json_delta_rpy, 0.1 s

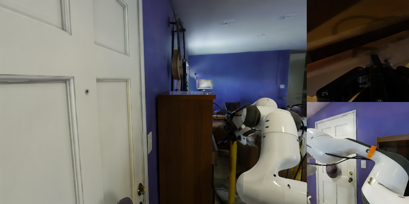R 729 283 -406, 8 78 -63, 99 -11 -1, 0. Camera -619 115 106, 87 47 -13, 47 -88 -3

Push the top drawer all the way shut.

{"arm": {"position": {"x": -0.8, "y": 2.7, "z": 0.1}}}
